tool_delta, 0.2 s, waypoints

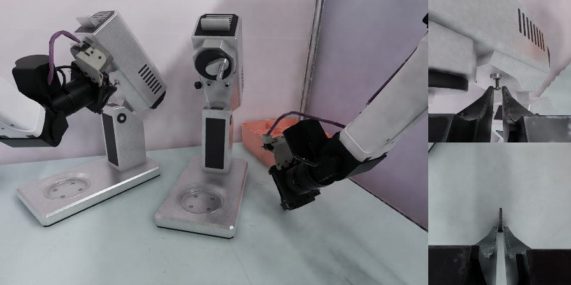R 181 378 541, -15 68 72, 90 -20 38, 7. L -250 132 668, 41 -24 88, 83 50 -25, 7. Camera 399, 1 38 92, 100 -2 0

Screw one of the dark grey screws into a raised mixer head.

R514497499518504526493 L502503502514500525493
